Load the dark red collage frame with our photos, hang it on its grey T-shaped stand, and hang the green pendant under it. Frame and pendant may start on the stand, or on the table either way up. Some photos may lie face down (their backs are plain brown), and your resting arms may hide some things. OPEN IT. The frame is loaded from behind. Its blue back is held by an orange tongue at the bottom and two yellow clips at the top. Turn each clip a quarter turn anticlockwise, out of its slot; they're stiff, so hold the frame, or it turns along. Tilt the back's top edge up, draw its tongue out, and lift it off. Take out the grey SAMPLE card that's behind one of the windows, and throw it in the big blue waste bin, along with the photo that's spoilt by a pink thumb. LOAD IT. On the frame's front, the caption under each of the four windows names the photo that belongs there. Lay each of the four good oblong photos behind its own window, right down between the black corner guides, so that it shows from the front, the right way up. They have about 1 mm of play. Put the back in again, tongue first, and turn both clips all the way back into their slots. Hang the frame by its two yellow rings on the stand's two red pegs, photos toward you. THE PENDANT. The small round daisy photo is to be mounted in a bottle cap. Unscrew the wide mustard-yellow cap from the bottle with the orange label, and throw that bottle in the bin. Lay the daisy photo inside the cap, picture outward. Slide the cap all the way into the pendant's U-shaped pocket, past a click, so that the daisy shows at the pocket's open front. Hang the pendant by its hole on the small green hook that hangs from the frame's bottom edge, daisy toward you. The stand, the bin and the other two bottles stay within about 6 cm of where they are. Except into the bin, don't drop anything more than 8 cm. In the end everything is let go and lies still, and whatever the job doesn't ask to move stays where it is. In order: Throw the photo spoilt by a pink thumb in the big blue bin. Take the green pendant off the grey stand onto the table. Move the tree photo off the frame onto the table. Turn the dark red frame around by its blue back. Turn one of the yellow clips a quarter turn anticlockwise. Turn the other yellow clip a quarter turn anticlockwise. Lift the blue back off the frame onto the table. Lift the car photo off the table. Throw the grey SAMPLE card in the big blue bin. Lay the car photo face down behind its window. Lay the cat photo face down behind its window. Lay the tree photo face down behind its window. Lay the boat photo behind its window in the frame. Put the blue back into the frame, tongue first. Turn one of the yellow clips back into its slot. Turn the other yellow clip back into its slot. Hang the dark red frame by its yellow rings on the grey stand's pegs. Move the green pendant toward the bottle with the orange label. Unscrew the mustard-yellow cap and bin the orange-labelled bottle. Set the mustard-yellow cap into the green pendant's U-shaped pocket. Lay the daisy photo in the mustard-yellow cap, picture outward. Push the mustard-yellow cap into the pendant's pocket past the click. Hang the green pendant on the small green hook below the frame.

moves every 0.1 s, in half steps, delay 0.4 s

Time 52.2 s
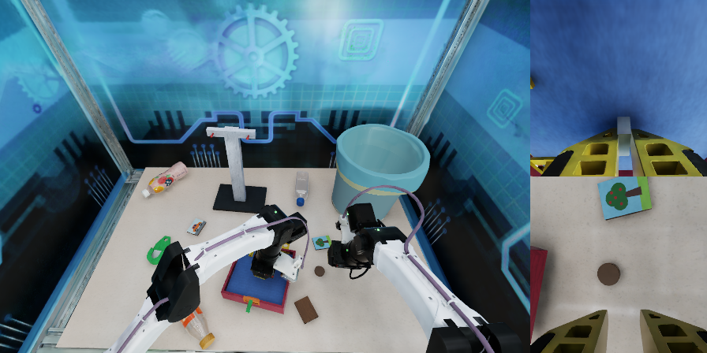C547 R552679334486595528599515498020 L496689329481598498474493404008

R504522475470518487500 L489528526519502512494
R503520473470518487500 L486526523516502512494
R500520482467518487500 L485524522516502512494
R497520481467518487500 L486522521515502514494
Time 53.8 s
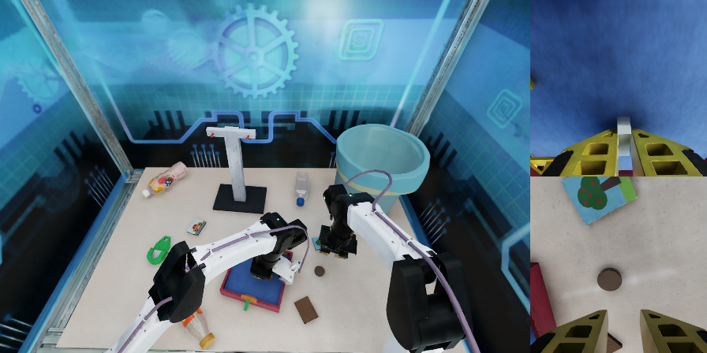C547 R550682338499600501596501473020 L494695332475597506472499404008

L500500497500500500520
L500500497500500500520
L499500499500500500516
hold
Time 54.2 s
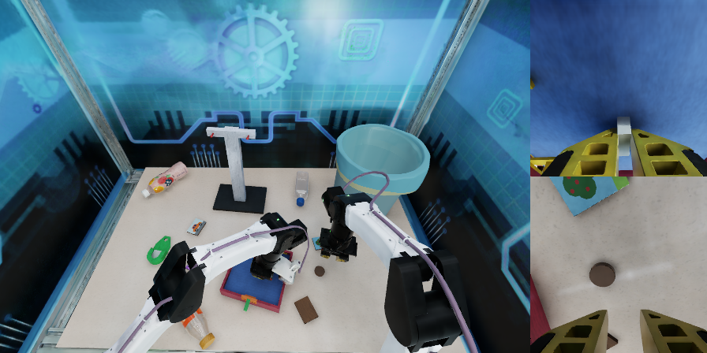C547 R550682336501600498596499473020 L494695332475597506472499404008

hold
hold
hold
hold
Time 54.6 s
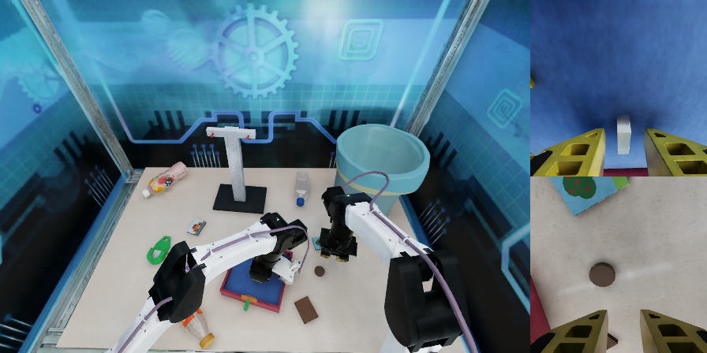C547 R550682336501600498596499473020 L494695332475597506473499404027

L503498500
L503496500
L504496502
L503496503
L503496503
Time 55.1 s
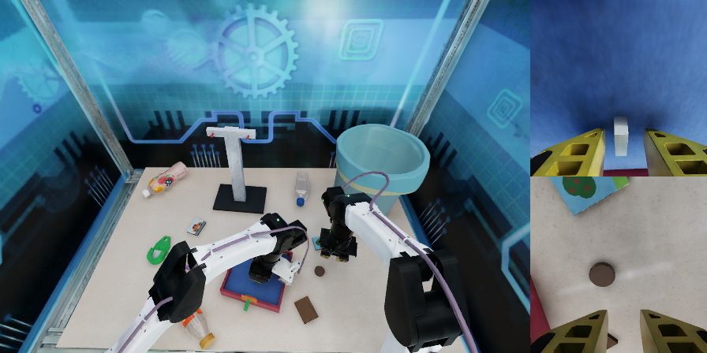C547 R550683336501600498596499473020 L494696332474596506473498404027

L503496503
L503496503
L503496503
L503496503
L501496501
L503496503
L504488502
L506480503503500494500
L506464503503500494500
L506450503505500493500
L505438490509490486500
L500430476512478481500
R471502513 L498438464515470475500
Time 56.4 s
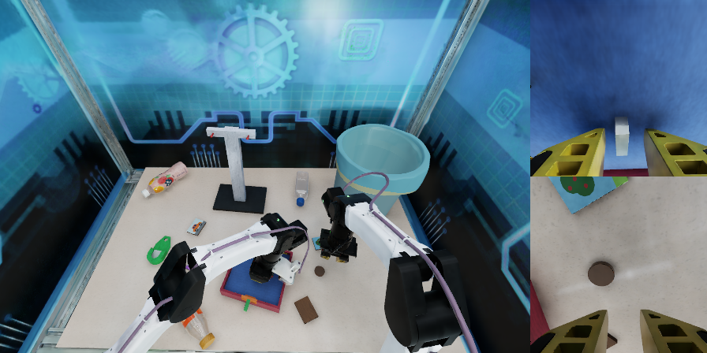C547 R550683336501600498596499473020 L494696332474596506472499404027

R445506523 L506450465517468471500
R428508530 L514466471519468470500
R419514538 L517478477517468468500
R419520536500508500500 L517482477516466467500
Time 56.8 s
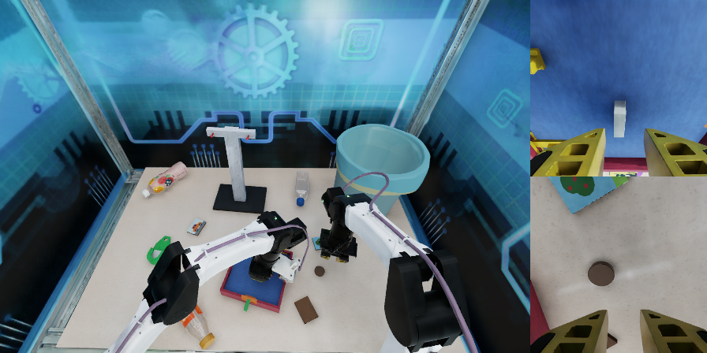C547 R550683336501600498596499473020 L494689330478597509479505402027

R423520531500510500500 L517480480516468467500
R421522529500510500500 L518476481516468464500
R419522527500510500500 L518476481517468463500
R419524524500510500500 L516476482516468464500
